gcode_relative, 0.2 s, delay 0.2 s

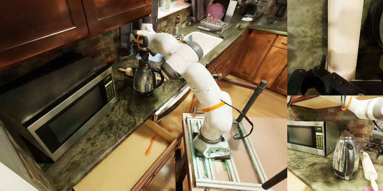R 441 -499 87, 5 19 -98, 27 94 19, 88. Camera 344 591 843, 6 -72 -69, -100 -9 0

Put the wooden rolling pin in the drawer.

G91 G1 X2.4 Y1.9 Z-13.4 A0.0 B0.0 C0.0 S87.8
